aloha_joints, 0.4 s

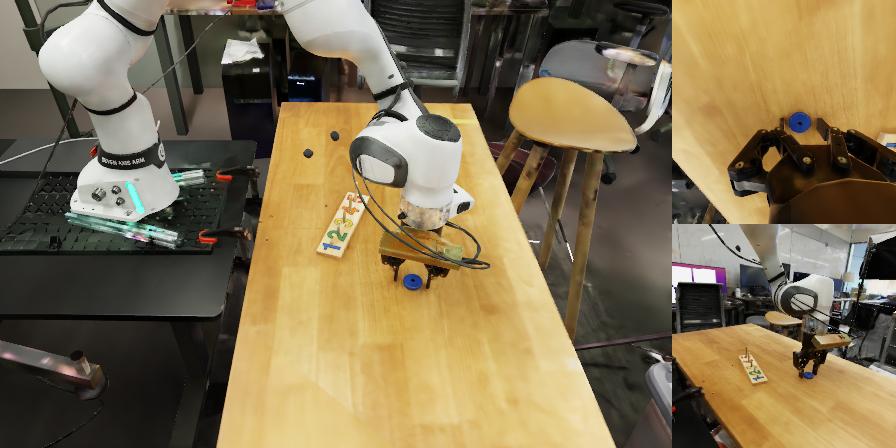R joints -7 40 -10 -112 15 151 -104, 575 -191 12, 0 0 -100, -97 26 1, 60. Camera 438 -849 731, -2 75 -66, 100 3 1
[-0.129, 0.703, -0.178, -1.949, 0.266, 2.634, -1.810, 0.68]

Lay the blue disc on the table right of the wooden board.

[-0.096, 0.568, -0.220, -1.992, 0.230, 2.544, -1.781, 0.68]
